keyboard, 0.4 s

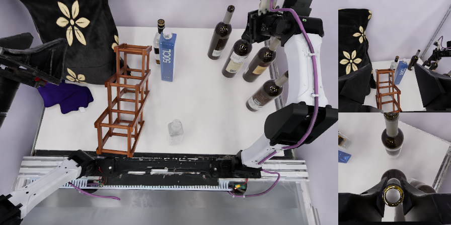R 294 553 503, -30 63 71, 92 -1 39, 27. L -239 283 243, 30 -19 94, 92 -21 -34, 84. Camera 830, 0 94 33, 100 0 0

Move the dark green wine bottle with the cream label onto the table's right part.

R> a1 f7 w3 i2 x27
